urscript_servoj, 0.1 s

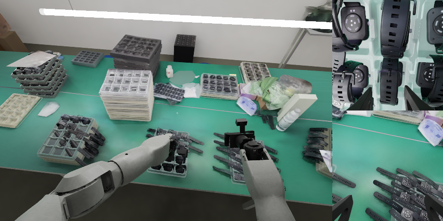R joints 6 -8 -1 98 -1 -41 1, 589 -290 265, 77 -7 -63, 1 -99 12, 90. L joints 39 18 -78 -55 -21 29 47, 563 43 60, 12 -3 -99, -98 16 -12, 40. Torso joints -37. Base. Camera 158 59 994, 63 0 -78, 0 -100 0
servoj([0.1121, -0.1386, -0.0191, 1.7113, -0.0130, -0.7197, 0.0123]) # right
rq_move(1) # right
servoj([0.6780, 0.3083, -1.3604, -0.9564, -0.3665, 0.4994, 0.8253]) # left
rq_move(142) # left
set_torso([-0.037])
set_base([0.000, 0.000, 0.0000])

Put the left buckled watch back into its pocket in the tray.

rq_move(2) # right
servoj([0.6780, 0.3075, -1.3594, -0.9550, -0.3665, 0.4989, 0.8253]) # left
rq_move(131) # left
set_base([0.000, 0.000, 0.0002])
